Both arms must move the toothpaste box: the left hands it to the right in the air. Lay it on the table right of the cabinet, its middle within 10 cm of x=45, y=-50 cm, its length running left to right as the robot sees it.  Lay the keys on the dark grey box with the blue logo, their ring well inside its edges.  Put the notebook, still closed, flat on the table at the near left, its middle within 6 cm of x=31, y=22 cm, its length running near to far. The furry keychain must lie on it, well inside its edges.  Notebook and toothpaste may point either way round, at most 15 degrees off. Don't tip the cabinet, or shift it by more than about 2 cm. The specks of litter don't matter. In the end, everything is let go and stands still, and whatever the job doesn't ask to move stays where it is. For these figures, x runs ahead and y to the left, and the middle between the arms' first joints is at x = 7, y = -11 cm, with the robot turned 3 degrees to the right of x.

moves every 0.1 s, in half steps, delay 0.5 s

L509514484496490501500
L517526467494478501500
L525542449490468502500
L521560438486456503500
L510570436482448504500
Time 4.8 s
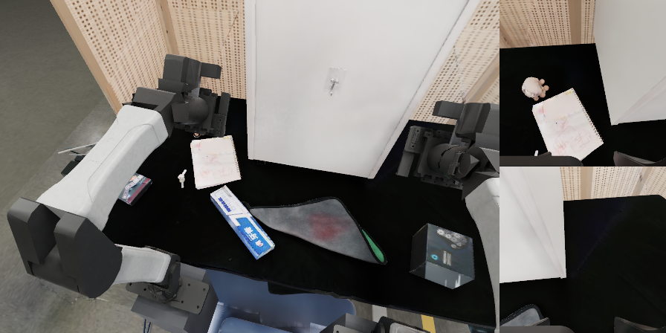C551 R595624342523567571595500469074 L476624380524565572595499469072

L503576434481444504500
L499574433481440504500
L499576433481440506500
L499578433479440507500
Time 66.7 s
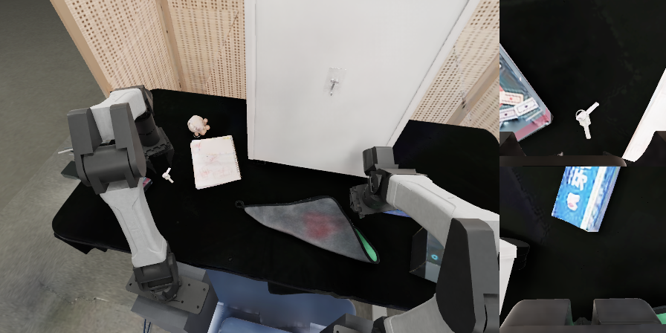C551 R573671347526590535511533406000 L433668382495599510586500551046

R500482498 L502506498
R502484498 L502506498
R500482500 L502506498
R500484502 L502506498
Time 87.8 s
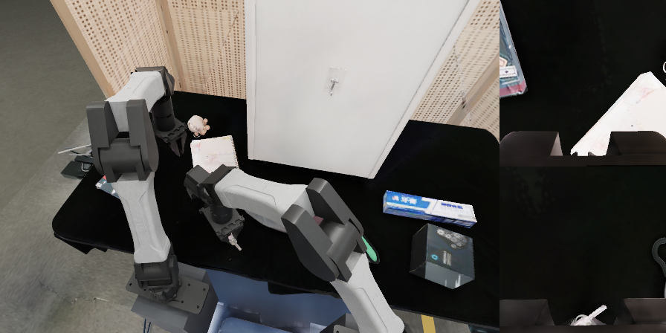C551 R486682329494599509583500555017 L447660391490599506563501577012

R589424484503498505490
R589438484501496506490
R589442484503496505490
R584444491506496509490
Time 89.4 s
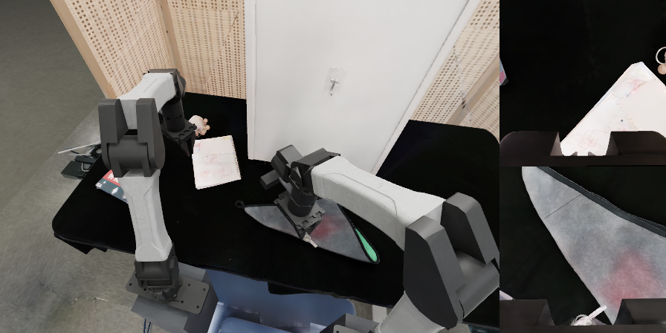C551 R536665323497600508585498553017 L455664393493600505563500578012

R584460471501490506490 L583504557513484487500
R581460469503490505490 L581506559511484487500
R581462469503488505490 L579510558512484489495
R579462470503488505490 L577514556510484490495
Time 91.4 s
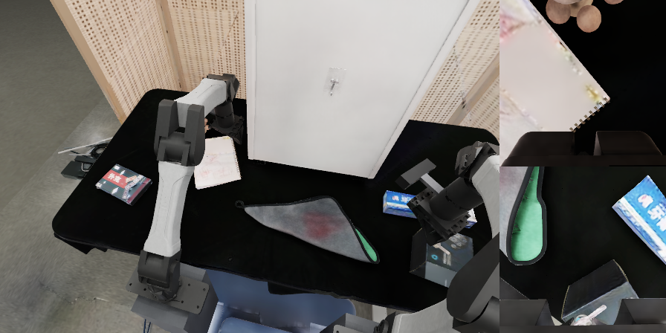C551 R606654313493600507585502552017 L493677416505599516550484585000

R517492502510496500490
R511492504510496500490
R507494505510496500490
R504498501508496500490
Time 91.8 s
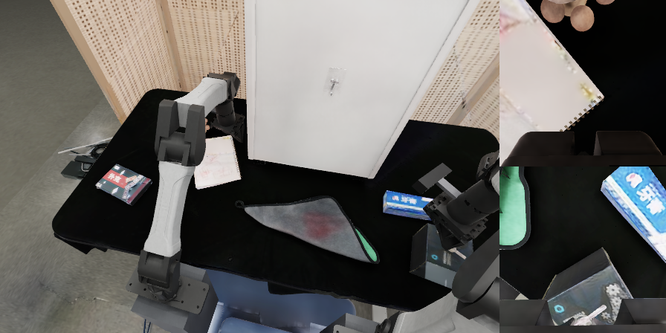C551 R615656311491599505584505554017 L494676418505598518549482585000

R502502500506498501490
R500498500506498501490
R502496502506498501490
R504496501506498501490
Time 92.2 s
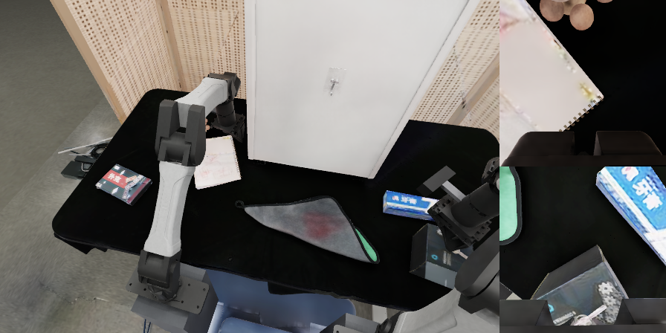C551 R618658311491599506583504555017 L494676418505598518549482586000

R502494500506500501490
R502494500506500501490
R502494500506500501490
R502494500506498499490
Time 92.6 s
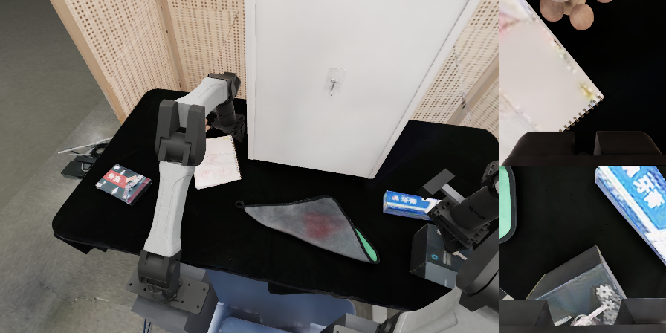C551 R619661311491599506583504556017 L494676418505598518549482586000

R502494500
R502494500
R502494500
R502494500
R502494500
R502492500
R502490500
R502490500506500499526
R502492500506500499526
R502492500506500499524
R512492508509498496500
R517494512511500493500
R517494511509498494500
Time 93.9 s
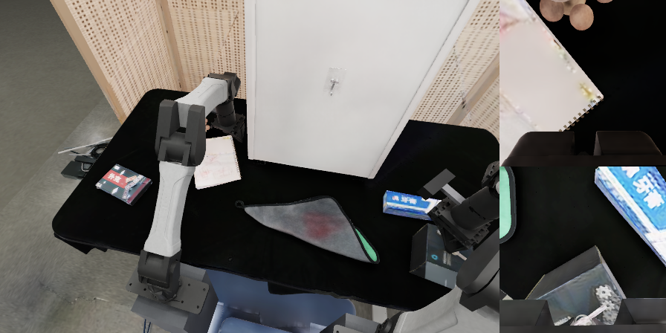C551 R619661311491599507583504556017 L494676418505598518549482586000

R517492511509498494500
R517494511509498494500
R517472511509500494500
R517452511508500492500
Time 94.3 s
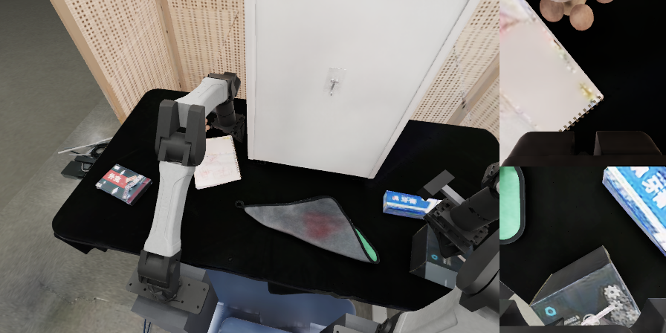C551 R617661310488599506583507556041 L494676418505598518549482586000

R513428505512498489500
R502406498514498489500
R483402479517498484500 L503508503
R472404467520500481500 L506516507
R472420467519500483500 L506518509
R470440466515500486500 L505522505
R472456469512500489500 L504520501
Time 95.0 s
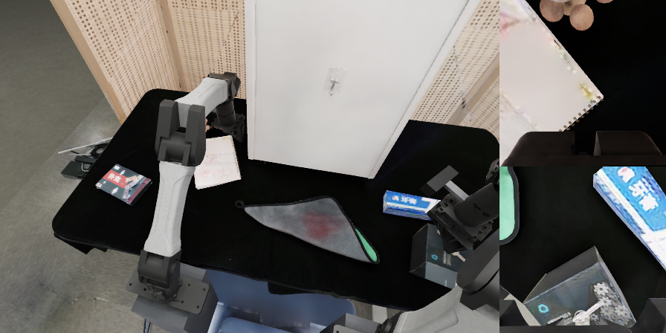C551 R619658312490599508583504556041 L494676418505598518549482586000

R473462471510500490500 L504518499
R481460478512500489500 L503516497
R483462481512500489500 L502520491
R482466484512500489500 L501522487
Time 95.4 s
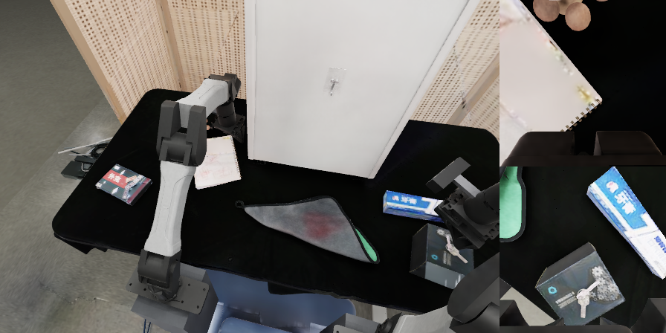C551 R618647310499598517583491556041 L494678419505598518549482586000

R482466484512500489500 L501524485
R484464485512500489500 L501522487
R485464487512500489500 L501522487
R485466487510500490500 L501522487
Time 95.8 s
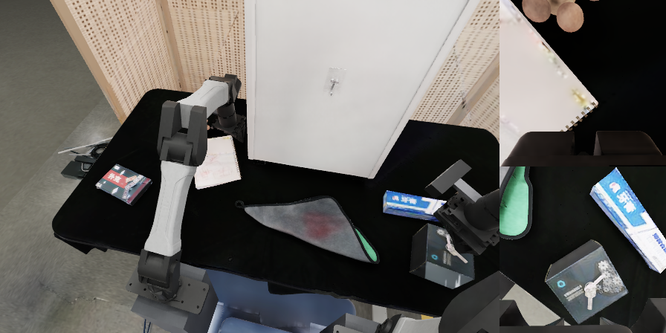C551 R615644307502598520582487555041 L495679420506598520548480585000

R485472487508500492500 L501522487494500501500
R487474489507500494500 L501520487494500501500
R490478490507502494500 L501516487
R490478490507502494500 L501514487
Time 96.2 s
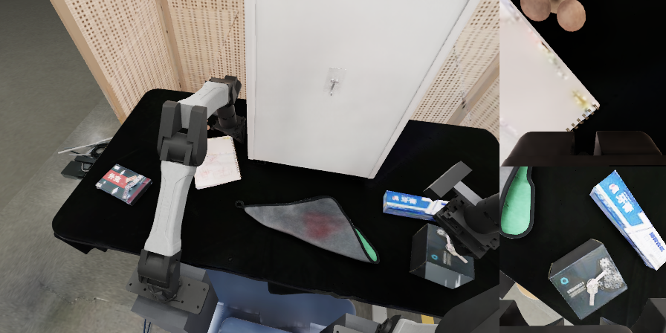C551 R614643305505597523582483555041 L495680420506598520548480585000

R490478492507502494500 L501512487
R490476492507500494500 L501512487
R490480494505500497500 L502510489
R492488494 L502506491
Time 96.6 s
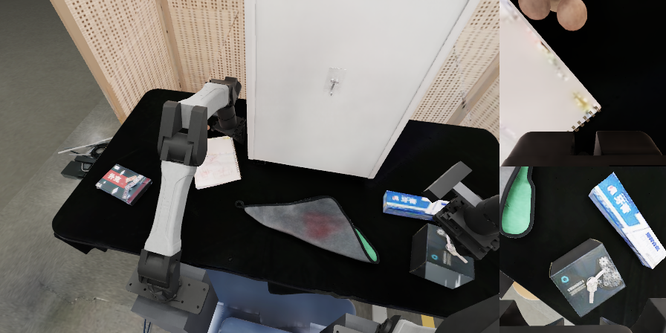C551 R613641305507597525581480555041 L495682420506598520548480585000

R495498495 L503504493
R495500497 L503504493
L503504493
L503504493
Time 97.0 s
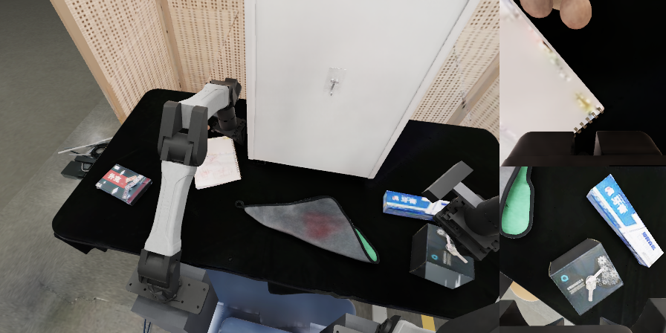C551 R613640304509596527581477554041 L495683420506598519548481585000

L501504494
L503504493
L503504493
L503504493
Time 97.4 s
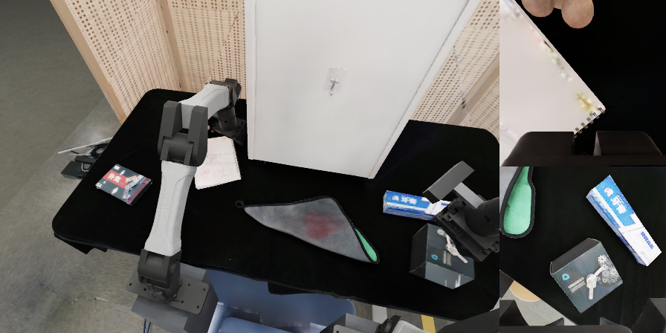C551 R612639304509596527581476554041 L495683419506598519548481585000

R502498502 L503504493
R502498502 L503504493
L501504494
L501504494
L503504493
L500500492
L495496489
L484496473
L472498459
L464498451
L458498450492502502500
L453498449490504502500
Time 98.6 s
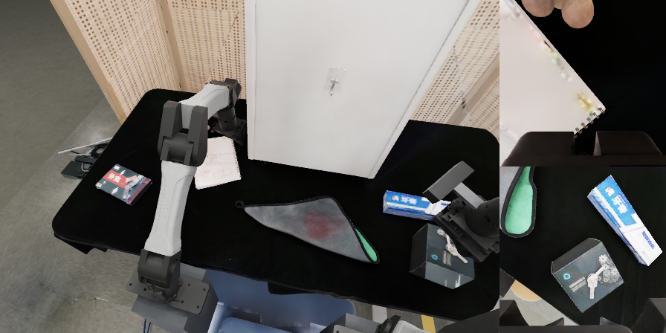C551 R612639303509596527581477554041 L495683419506598519548481585000

L447498447490504502500
L438498444491502504500
L433498441489502507500
L429498440489504507500
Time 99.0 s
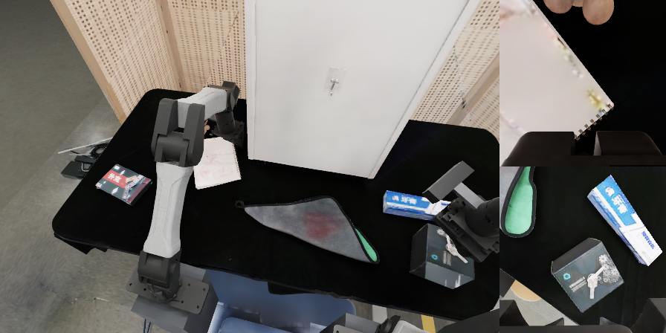C551 R612639303509596527581477554041 L494683416507597522547477585000

L425500441491502506500
L419498443492502508500
L415500444492502508500
L416500445492502508500
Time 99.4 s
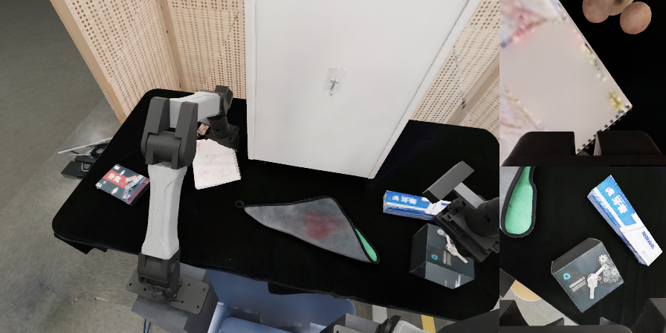C551 R612639303509596527581477554041 L490683412509597523547476585000

L416500445494502510500
L417498449494502510500
L419500449494504510500
L427498457496504509500
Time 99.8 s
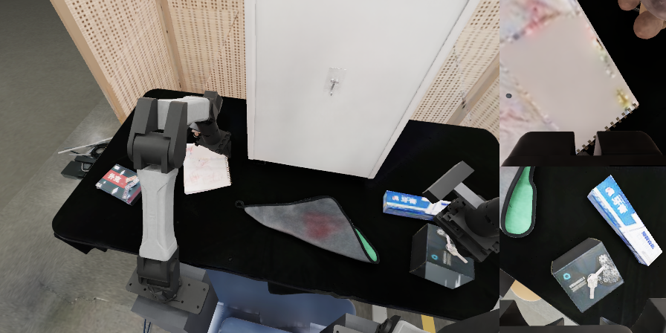C551 R612639303509596527581477554041 L482682404510597521547477585000

L433500460496504509500
L448488471494502510500
L460474478494502510500
L467458481494502510500
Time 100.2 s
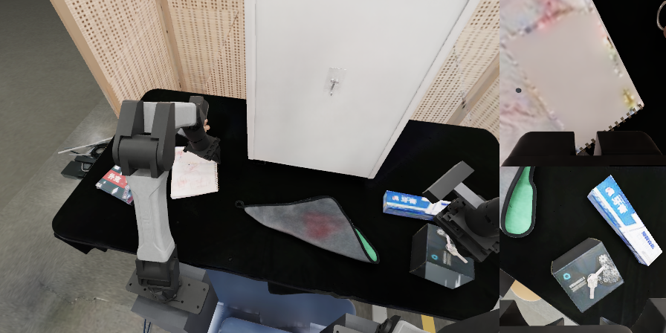C551 R612639303509596527581477554041 L474683398510597520547478586000

L468440485496502509500
L470418495500500508500
L475398508505498505500
L467400526509486502500
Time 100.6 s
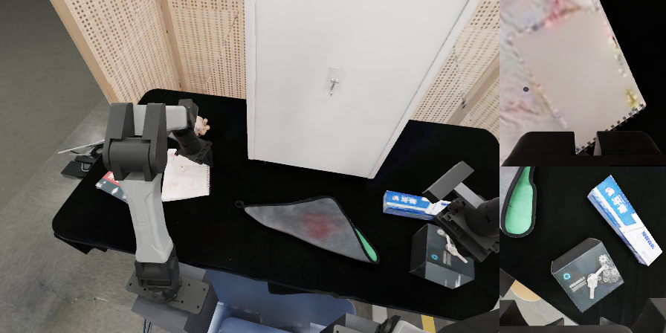C551 R612639303509596527581477554041 L469682395511597520547477585000

L461412536506474499500
L448436543503460495500
L445456545498450492500
L445476547496446491500
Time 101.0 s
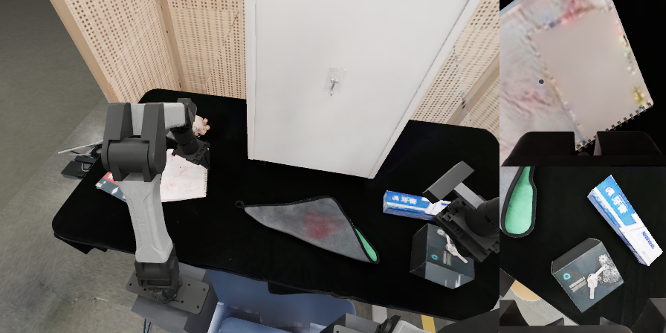C551 R612639303509596527581477554041 L466679391507599513548485586000

L447490547493444489500
L449490547495444489500
L448484551497444488500
L445482558501444487500
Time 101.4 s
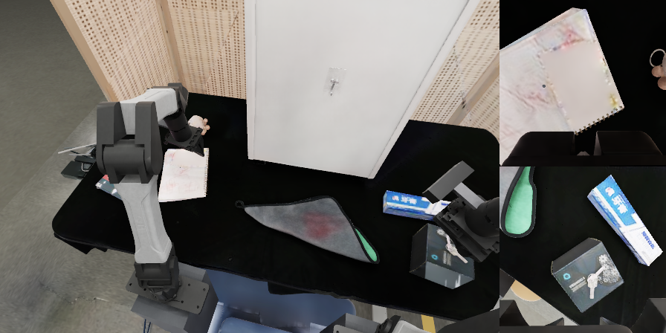C551 R612639303509596527581477554041 L462669397506598517538482591000

L444484562503442487500
L446494562501448487500
L452500558501456487500
L464498547502468489500
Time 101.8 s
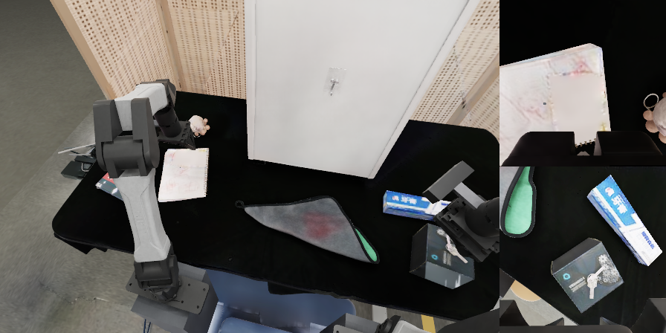C551 R612639304509596527581477554041 L454670404505599515513484598000

L470502538502478491500
L475500532503484493500
L475500532505488495500
L479496525505492495500
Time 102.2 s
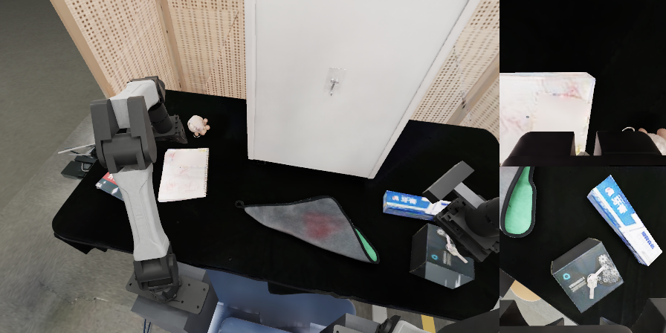C551 R612639304509596527581477554041 L446671413504599517487484598000

L481494523505494495500
L482490527505496497500
L480490527507496496500
L481492523505496497500
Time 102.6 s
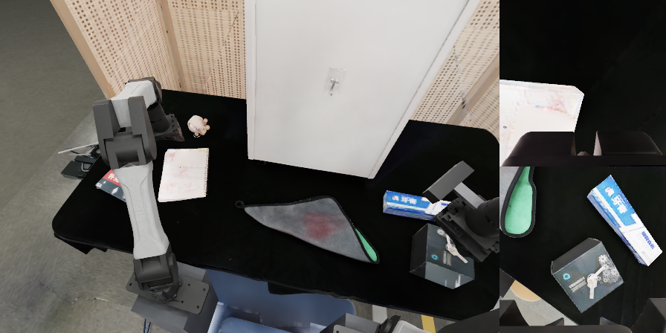C551 R612639304509596527581477554041 L442674418504599516476485596000

L481492517505496497500
L482492521505498497500
L483492522505498497500
L483488522505498497500
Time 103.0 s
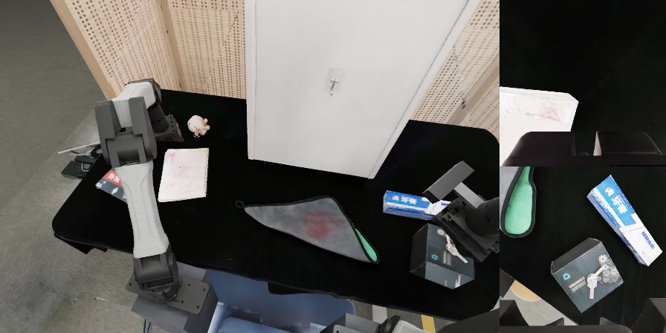C551 R612639304509596527581477554041 L441676420505599516475486596000

L485486516505498497500
L488484509
L487482507
L489482507
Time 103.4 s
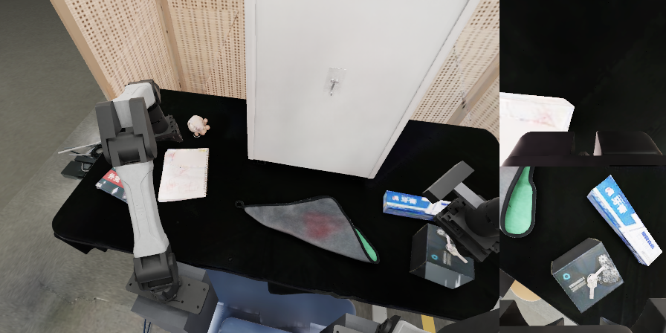C551 R612639304509596527581477554041 L440678421505599516474486596000

L489482507
L489484507
L493484506
L499488504
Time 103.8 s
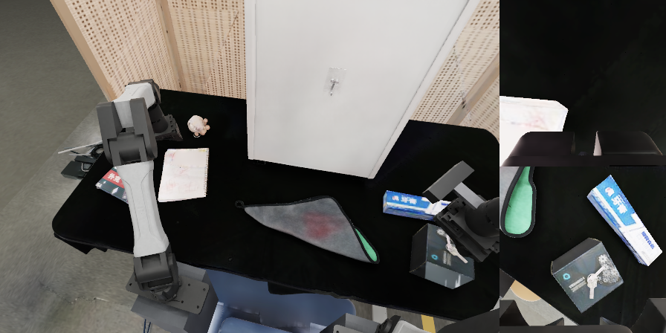C551 R612639304509596527581477554041 L439678423505599516474486595000

L502492502
L502496500
hold
hold
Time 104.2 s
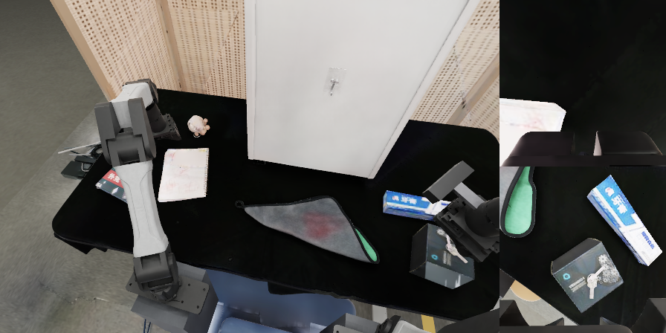C551 R612639304509596527581477554041 L438678423506598517473485595000

L515504494
L524508490
L524510490
L519508494
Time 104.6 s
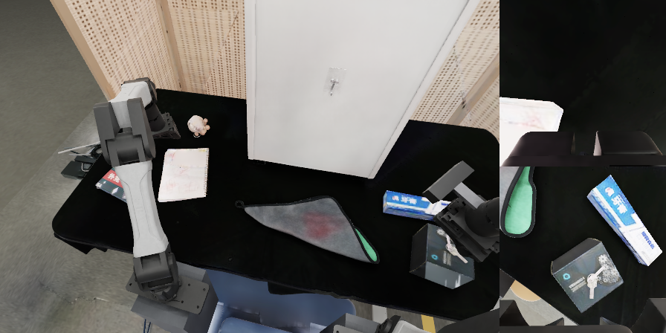C551 R612639304509596527581477554041 L438677424506598518472484595000

L512500506507498503500
L507500511509498502500
L504500509507496503500
L504496509507496503500
L504500507507498503500
L505504503
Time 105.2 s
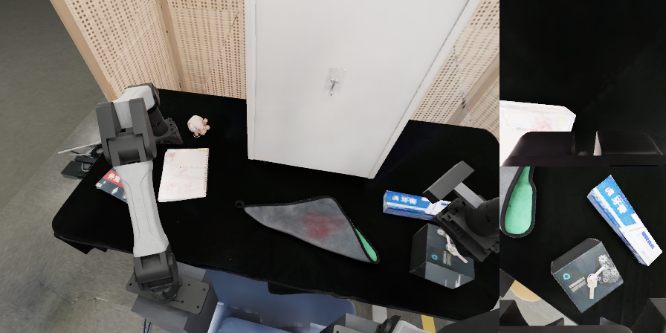C551 R612639304509596527581477554041 L440681421507599515473488596000

L505506503
L505504503
L505504503
L505504503
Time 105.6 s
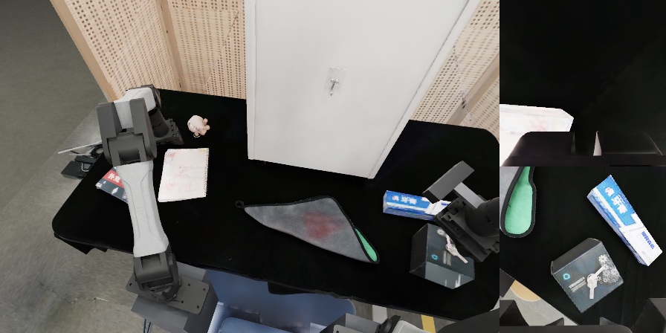C551 R612639304509596527581477554041 L440682422507598516473486595000

L505504503
L505504503
L505504503
L505504503
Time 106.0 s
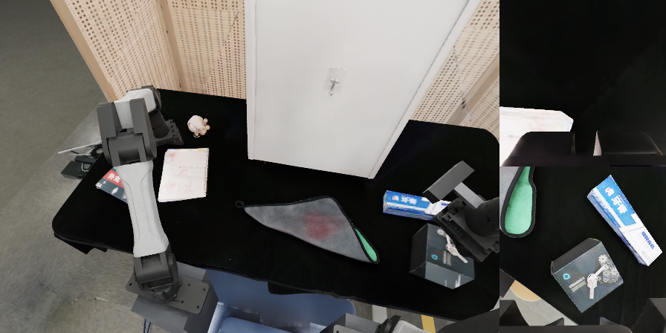C551 R612639304509596527581477554041 L440683422507598517473485595000

L505504503
L505504503
L505504503
L506498499
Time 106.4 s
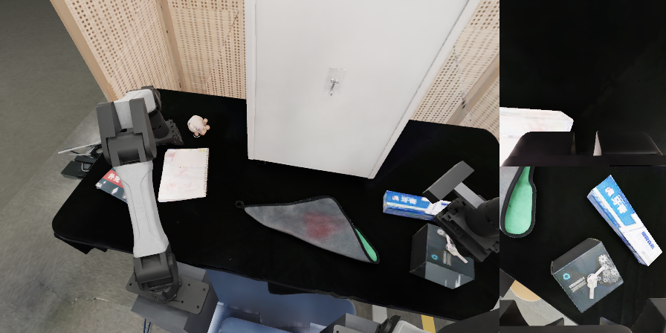C551 R612639304509596527581477554041 L440683422507598518473484595000

L507492496
L515492486
L523494474
L528494463
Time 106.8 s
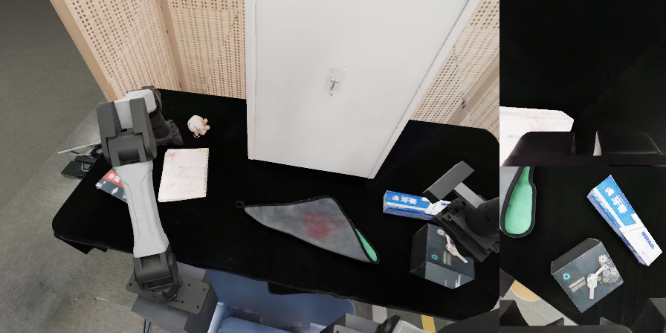C551 R612639304509596527581477554041 L440683422506598518473484595000

L531494456
L530496452495500497500
L528496451495500497500
L528496444493500497500
L529496440493500497500
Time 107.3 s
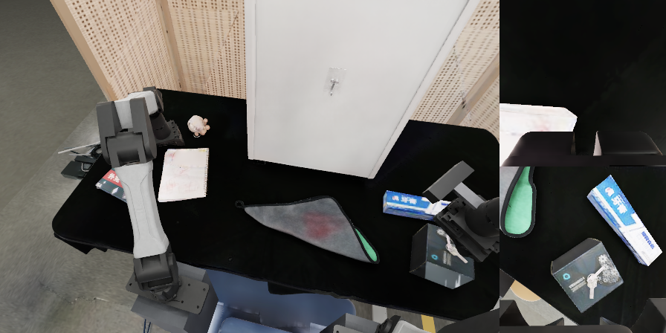C551 R612639304509596527581477554041 L441683421505598520472482594000

L528498434491498498500
L526496435493498497500
L524498433492498500500
L523498431492500500500
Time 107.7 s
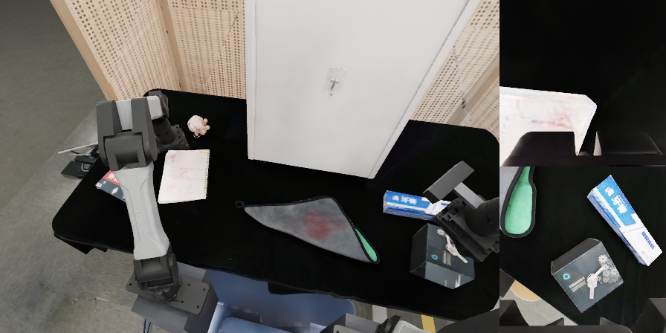C551 R612639304509596527581477554041 L446683416505598522473480594000

L523498429492500500500
L520500428494500499500
L518500426494498499500
L516500425492498500500
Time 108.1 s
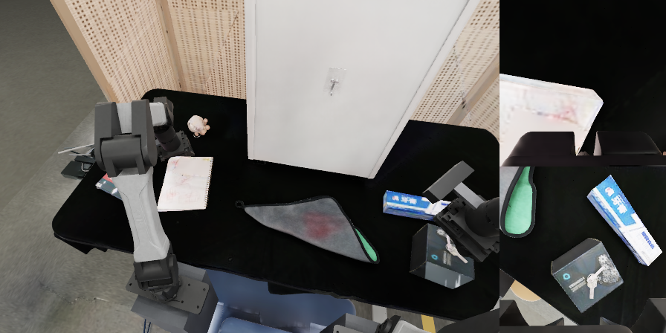C551 R612639304509596527581477554041 L452682407506597522473481594000

L514498429492498500500
L513498431492498502500
L509500441494498501500
L506500447494498501500
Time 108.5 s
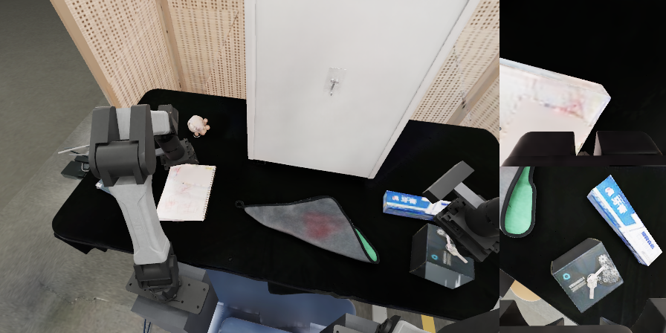C551 R612639304509596527581477554041 L456682398506597522473481594000

L500488463494498501500
L495476477492498502500
L492458483492498502500
L493444487494500501500
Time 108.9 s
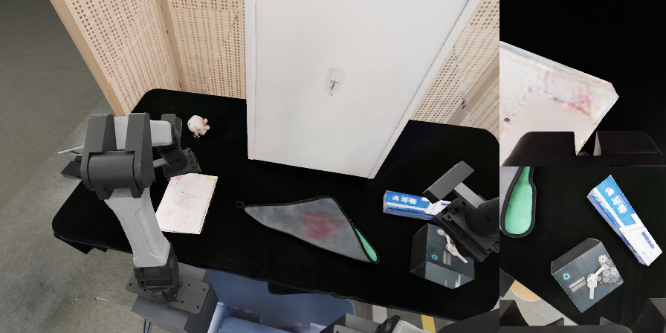C551 R612639304509596527581477554041 L460682388507597521473481594000

L493424497
L494414501
L491416516497510507514
L488424527495518513509
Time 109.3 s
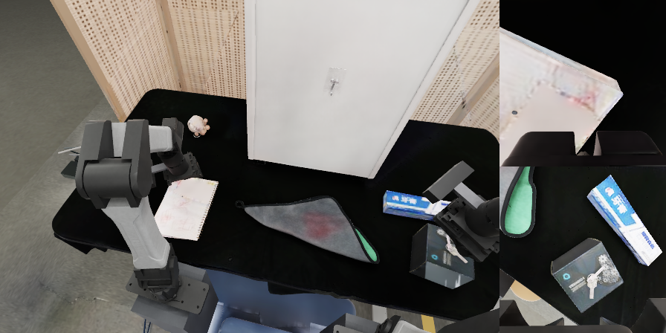C551 R612639304509596527581477554041 L461682384507597521473481594000

L486442546497532521520
L484470555494540526507
L481494553491546531520
L477500552491548533511
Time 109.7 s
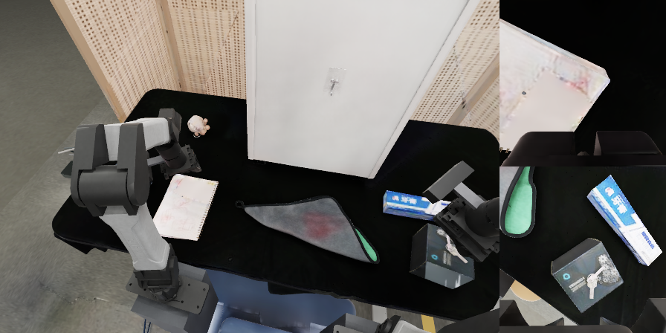C551 R612639304509596527581477554041 L461672385506597521473481594000

L478494554497550531520
L477490559501552531511
L475490561503552530519
L477492563503552530510
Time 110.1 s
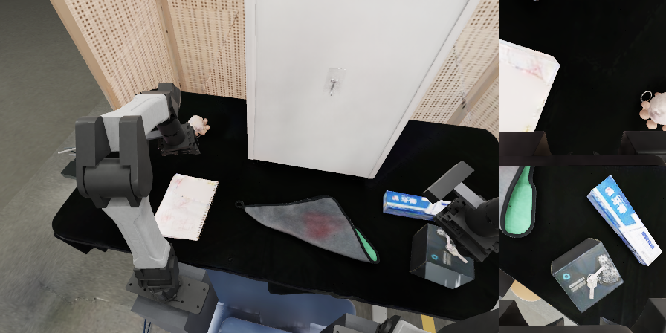C551 R612639304509596527581477554041 L460661396501596527487474596023

L477494563505552530519
L478496558504550528510
L482500537501538522507
L483506533500532518505
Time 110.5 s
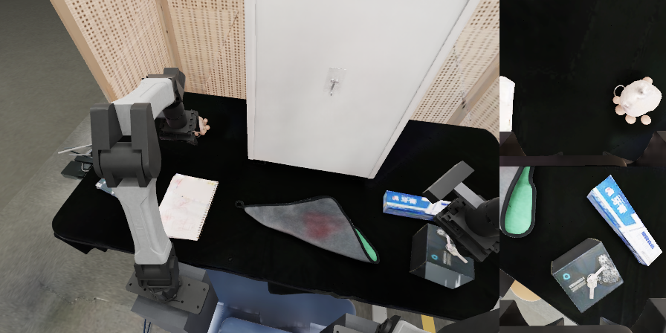C551 R612639304509596527581477554041 L459659409495595531512470595047

L484512528499526515505
L485514532499522513505
L485514526498516511500
L486516520497512507500
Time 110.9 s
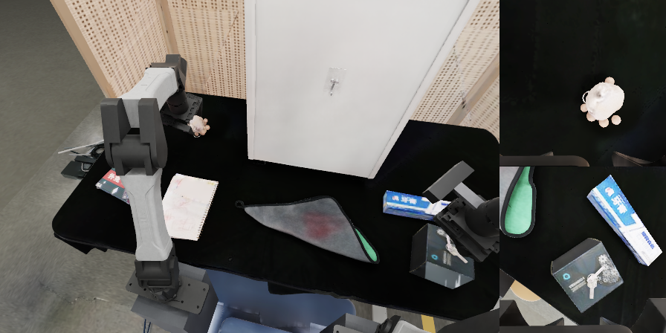C551 R612639304509596527581477554041 L457657420491592539536467587069

L485516516497508507500
L485518516497506505500
L486518518497506505500
L485516514497504505500
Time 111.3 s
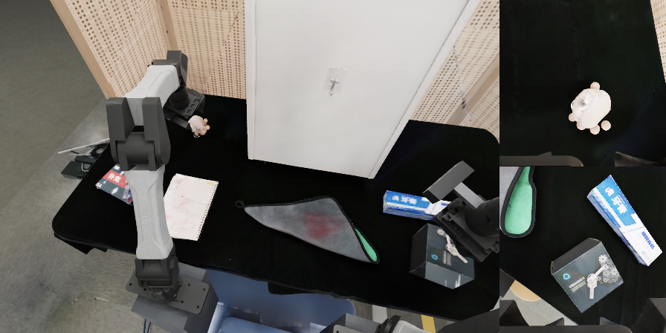C551 R612639304509596527581477554041 L456658425491590542548467581072

L484516512
L484516512
L484514512
L484512510
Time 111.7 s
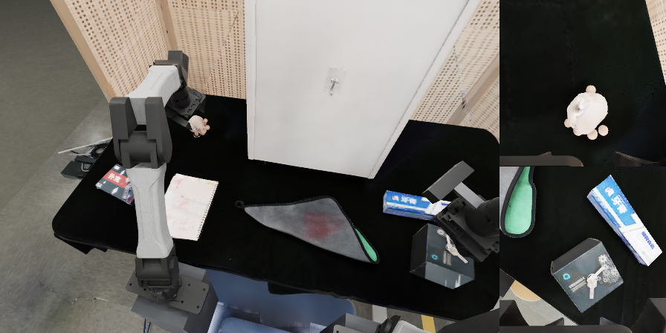C551 R612639304509596527581477554041 L456659427491590542551468580072

L485510506
L484508504
L484506504
L488508501
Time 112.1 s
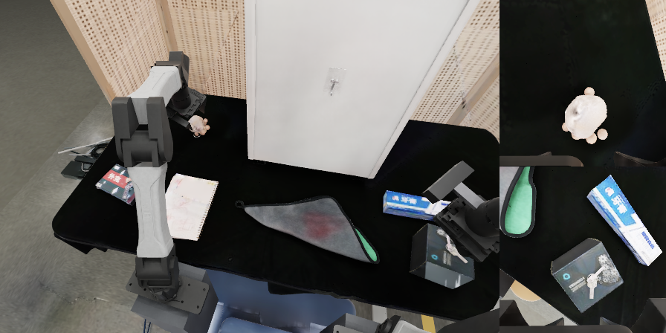C551 R612639304509596527581477554041 L456661429491590543552468579072

L493506495
L494506493
L494504493
L495502495
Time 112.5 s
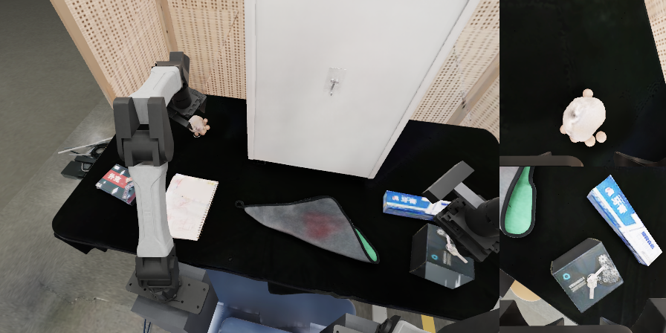C551 R612639304509596527581477554041 L456661430491590543552468579072

L495500497
L496500499
hold
hold
